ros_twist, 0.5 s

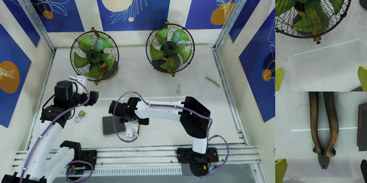R 177 7 81, 28 -5 -96, 9 100 -2, 92. L 275 242 215, 78 -20 -60, -26 -97 -1, 92. Camera -178 -13 962, 51 0 -86, -2 -100 -2

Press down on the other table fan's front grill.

right_twist: {linear: {x: 0.001, y: 0.004, z: 0.004}, angular: {x: 0.02, y: 0.00, z: -0.01}}
right_gripper: {position: 0.093}
left_twist: {linear: {x: 0.000, y: 0.000, z: 0.000}, angular: {x: 0.00, y: 0.00, z: 0.00}}
left_gripper: {position: 0.093}
